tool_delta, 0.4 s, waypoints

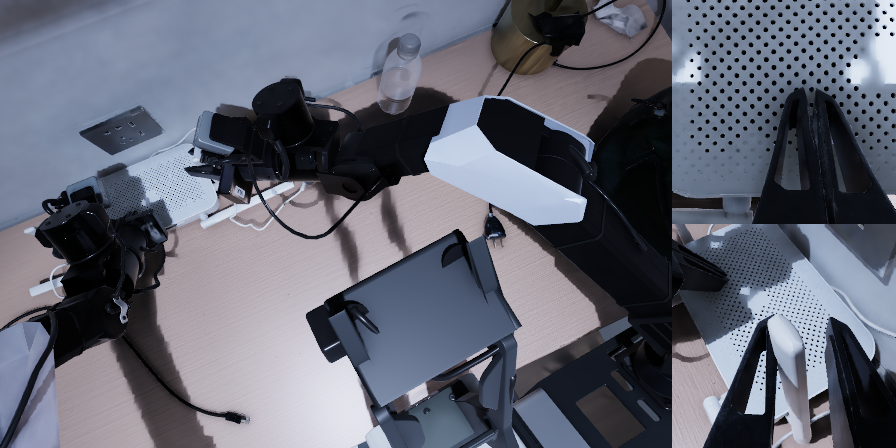R -195 589 191, -93 35 10, 13 6 99, 19. L -322 686 129, -25 77 59, 92 -1 39, 0. Camera 735, 0 99 17, 100 0 0

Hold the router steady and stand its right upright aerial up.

R502506499498500500498 L487497508501497500500
